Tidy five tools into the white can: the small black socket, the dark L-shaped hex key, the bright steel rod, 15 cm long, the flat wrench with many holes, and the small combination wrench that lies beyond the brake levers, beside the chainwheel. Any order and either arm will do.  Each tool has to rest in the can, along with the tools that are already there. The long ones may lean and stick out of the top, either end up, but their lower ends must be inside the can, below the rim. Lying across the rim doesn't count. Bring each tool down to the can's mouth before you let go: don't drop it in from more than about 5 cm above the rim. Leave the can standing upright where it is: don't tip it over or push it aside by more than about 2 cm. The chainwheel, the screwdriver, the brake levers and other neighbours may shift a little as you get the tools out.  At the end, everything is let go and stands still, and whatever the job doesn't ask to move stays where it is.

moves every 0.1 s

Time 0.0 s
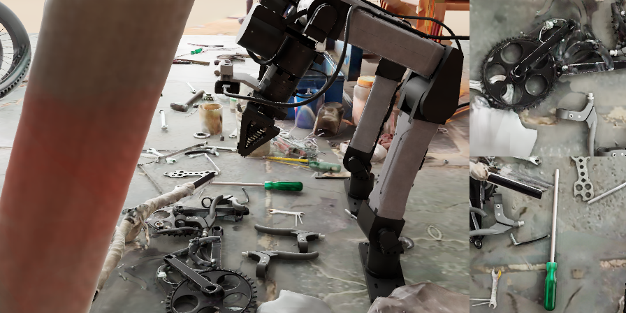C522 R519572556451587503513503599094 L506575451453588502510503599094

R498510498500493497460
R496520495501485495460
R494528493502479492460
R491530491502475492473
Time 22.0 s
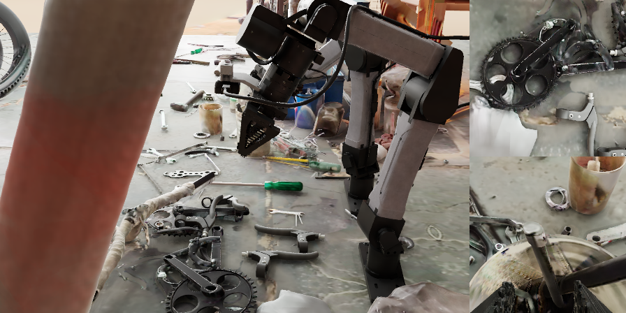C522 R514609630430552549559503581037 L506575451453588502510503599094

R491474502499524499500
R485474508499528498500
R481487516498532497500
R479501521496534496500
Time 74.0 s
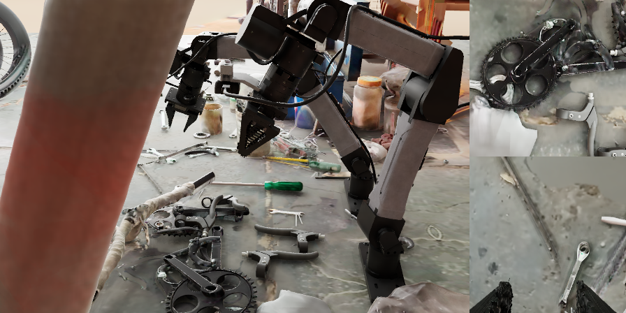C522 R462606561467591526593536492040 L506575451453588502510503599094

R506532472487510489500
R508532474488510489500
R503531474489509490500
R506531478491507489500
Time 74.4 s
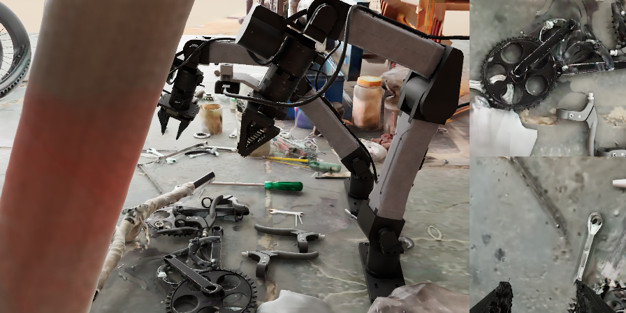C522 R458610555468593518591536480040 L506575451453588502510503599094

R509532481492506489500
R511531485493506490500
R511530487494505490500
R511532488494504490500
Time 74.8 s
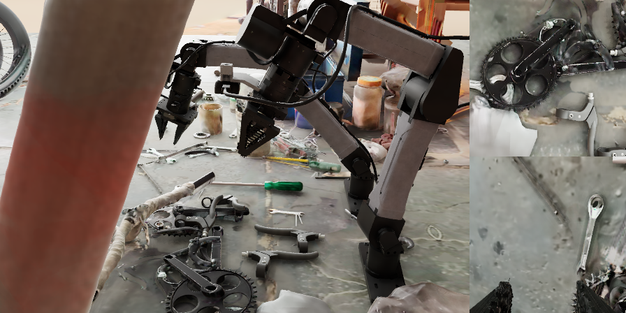C522 R457612552468594514590534474040 L506575451453588502510503599094

R510534488494504490500
R510536488495504490500
R508535488495504490500
R508535488495503491500
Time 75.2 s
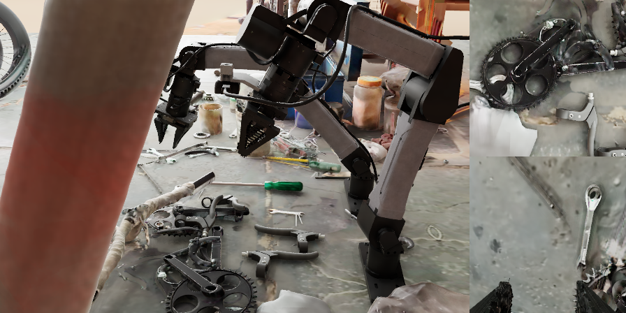C522 R457614550469594511589533469040 L506575451453588502510503599094

R508532490497502491500
R510530491498501491500
R510526492499501491500
R512525493499500490500
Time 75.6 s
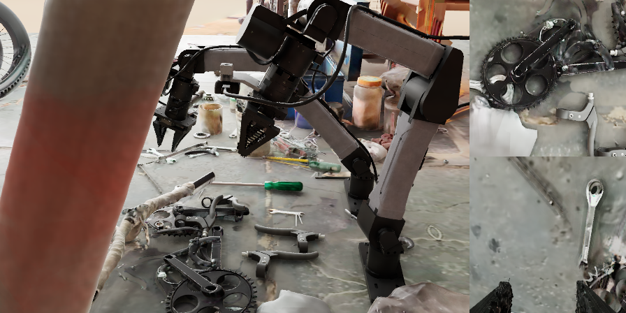C522 R456616550469594510589533467040 L506575451453588502510503599094

R512524493499500490500
R512524494499500490500
R512523494499500491500
R511518496499500492500
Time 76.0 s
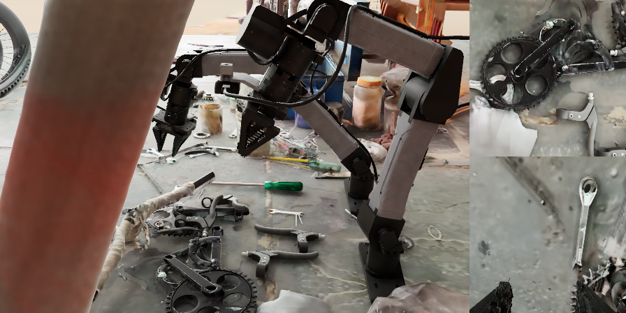C522 R457619548471595509590530467040 L506575451453588502510503599094

R509510498499500494500
R505503500
R503498501
R500495501
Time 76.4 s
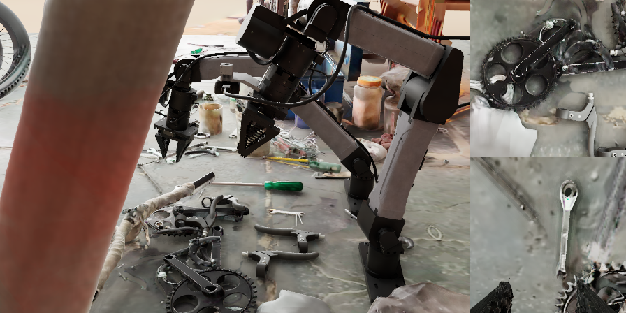C522 R459623548478597509591524467040 L506575451453588502510503599094

R499494501
R498495501
R498496501
R498496501
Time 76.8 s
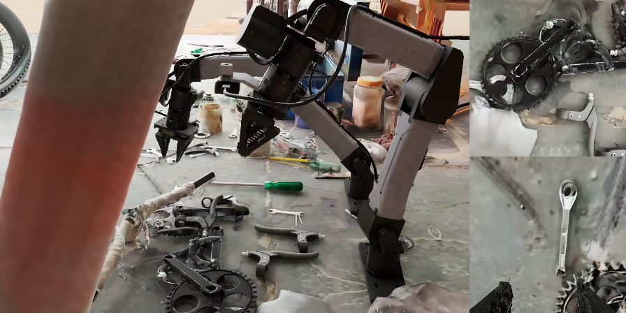C522 R459623548478597508591524467040 L506575451453588502510503599094

R498496501
R499497501
R500498501
hold
hold
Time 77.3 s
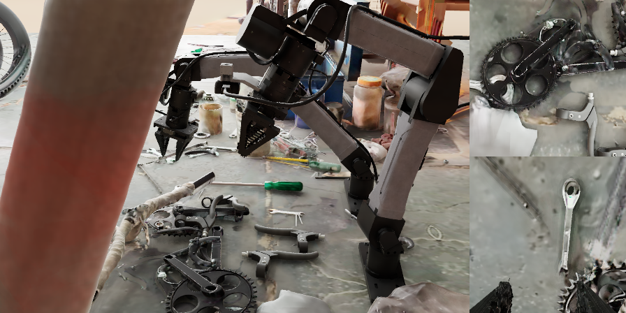C522 R459622548477597508591525467040 L506575451453588502510503599094

R500512502499500497488
R500525502497500494488
R500538502495500490492
R502548502494500487500
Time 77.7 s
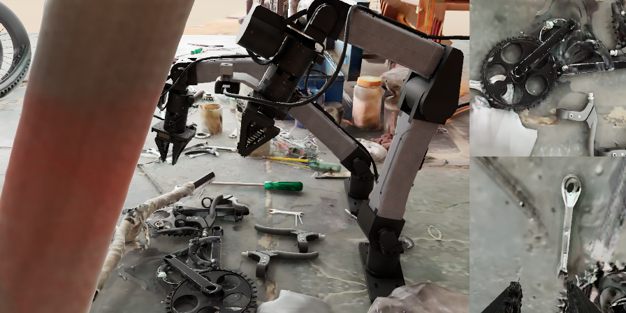C522 R458627547480598506592521467029 L506575451453588502510503599094

R505550504493501486500
R507543505493501487500
R507532504495500490500
R507525502497499493500
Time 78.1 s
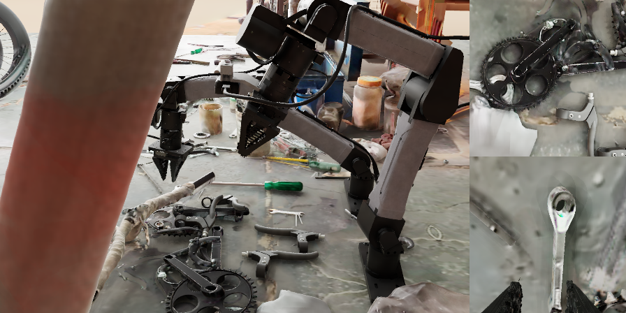C522 R457639548490599501593510464029 L506575451453588502510503599094

R508523501498499495500
R507522501498499496500
R505523502499499497500
R499516503
